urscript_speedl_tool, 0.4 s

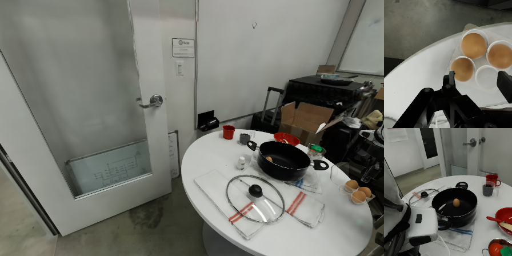R 771 496 504, 1 100 -2, -70 0 -72, 53. Camera 602, 1 47 88, 100 -2 0

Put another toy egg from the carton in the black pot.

speedl(in_tool([-0.002, 0.000, 0.004, 0.00, 0.00, 0.00]), a=5)
rq_move(94)
